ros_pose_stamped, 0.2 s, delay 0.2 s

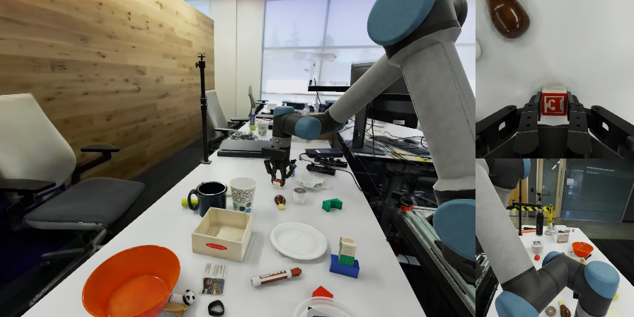R 504 -330 29, 1 0 -100, 95 -32 1, 28. Camera 445 553 437, 24 -91 -34, -97 -26 1
pose: {position: {x: 0.5045, y: -0.3297, z: 0.0290}, orientation: {x: 0.813, y: 0.583, z: 0.002, w: 0.003}}
gripper: {position: 0.0277}

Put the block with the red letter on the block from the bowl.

pose: {position: {x: 0.5023, y: -0.3270, z: 0.0292}, orientation: {x: 0.813, y: 0.583, z: 0.003, w: -0.001}}
gripper: {position: 0.0000}
